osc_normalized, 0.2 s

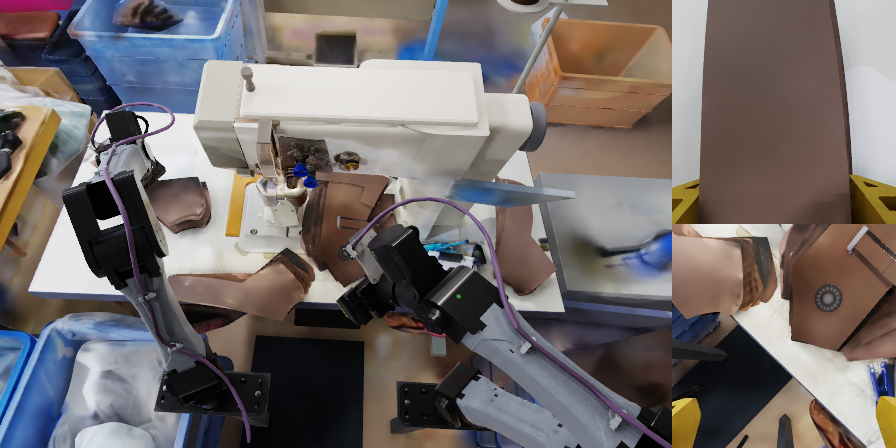R 178 -49 177, 41 40 -82, 71 -70 1, 89. L 440 486 56, 30 44 -85, 83 -55 1, 60. Camera -94 7 864, 49 1 -87, 5 -100 2

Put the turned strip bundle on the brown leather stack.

[0.000, 0.000, 0.000, 0.000, 0.000, 0.000, -0.91, 0.003, -0.005, -0.034, 0.000, 0.000, 0.000, 0.14]
